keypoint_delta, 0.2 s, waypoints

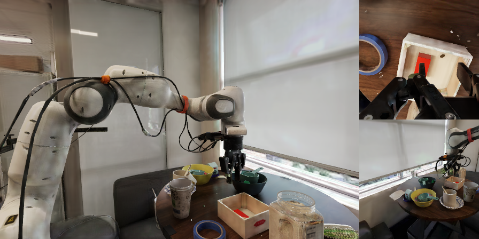R 196 270 645, -3 100 -8, 78 7 62, 49. Camera 402, 0 6 100, 100 2 0

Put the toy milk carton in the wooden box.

R477494644577502461522491555
